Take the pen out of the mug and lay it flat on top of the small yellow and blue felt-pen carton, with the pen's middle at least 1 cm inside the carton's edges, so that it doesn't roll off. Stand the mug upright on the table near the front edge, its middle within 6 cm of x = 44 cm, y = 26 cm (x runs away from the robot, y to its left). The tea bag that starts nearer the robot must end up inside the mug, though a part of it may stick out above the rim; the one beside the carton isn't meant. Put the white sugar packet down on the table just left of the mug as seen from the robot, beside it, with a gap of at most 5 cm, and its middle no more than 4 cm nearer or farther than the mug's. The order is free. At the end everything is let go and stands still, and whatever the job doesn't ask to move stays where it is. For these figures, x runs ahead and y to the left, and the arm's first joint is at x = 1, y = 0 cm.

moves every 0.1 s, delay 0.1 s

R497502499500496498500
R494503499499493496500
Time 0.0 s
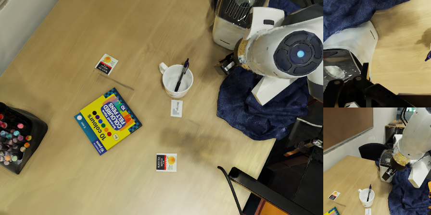C574 R544686340496589545421525443088e638555293

R487507497498486493500
R481509497498480491500
R477511496497477489494
R476513496496476488494
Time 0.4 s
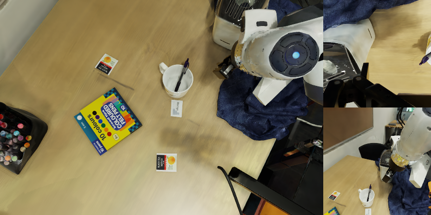C574 R542688339495590544431529434088e636556294

R475513497496475488493
R476513498496475487500
R476512499496475487500
R477512499496475487500
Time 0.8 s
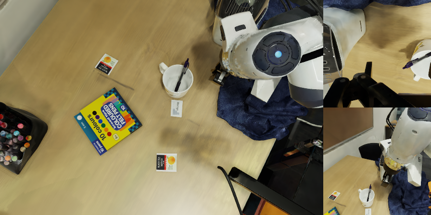C574 R536691336495591541453534418080e631559296

R478512500496475486500
R479511500496476486500
R479511500497476486494
R479511500497476486494
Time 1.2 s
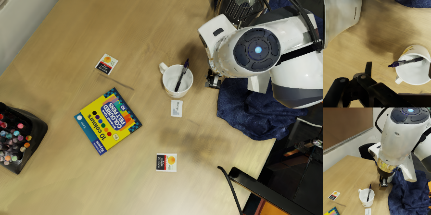C574 R530694335497593537479535409079e626562299

R480512500497476486493
R481512500496476486500
R481512502496475486500
R482512503496475486500
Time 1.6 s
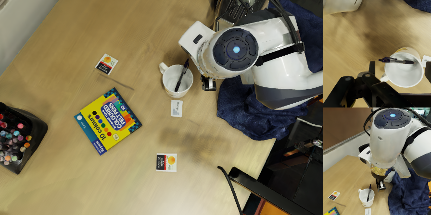C574 R525698334500594534507534406072e621566302

R483512504496476486500
R484513504496476486500
R485513505496476486489
R486513506495476486489
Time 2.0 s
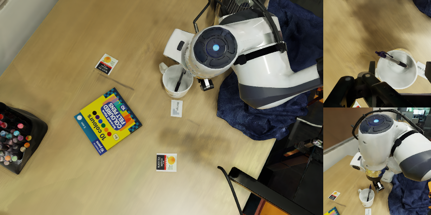C574 R520701335504595532537529412069e616572305

R487513507495476486491
R488513509495476486500
R489513510495476486500
R490514511496475486500
